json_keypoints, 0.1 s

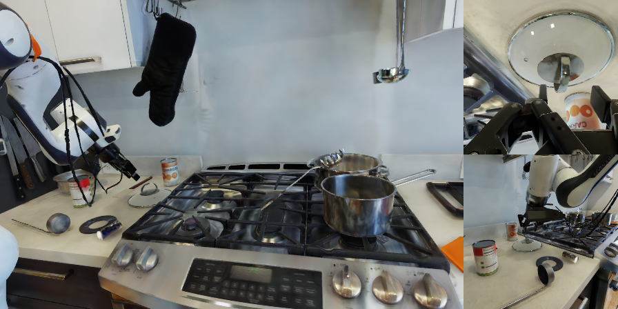R 533 346 113, 54 -4 -84, 8 100 1, 51. Camera -10 -569 426, 76 60 -25, 60 -79 -9
{"arm": {"points": [467.6, 350.4, 213.8, 530.3, 310.9, 113.0, 535.6, 381.2, 113.5]}}

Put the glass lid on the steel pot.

{"arm": {"points": [480.2, 350.5, 213.1, 544.6, 311.3, 113.4, 549.6, 380.9, 113.7]}}
